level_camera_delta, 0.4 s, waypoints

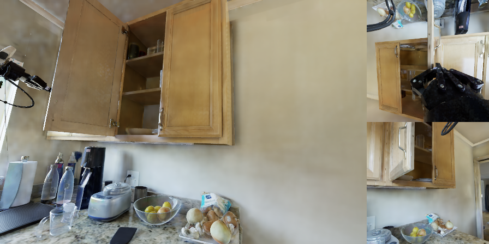R -668 -254 689, 56 30 77, -81 -1 59, 0. Camera 446, -1 -17 98, 100 -4 0

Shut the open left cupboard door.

R559496467504499496499
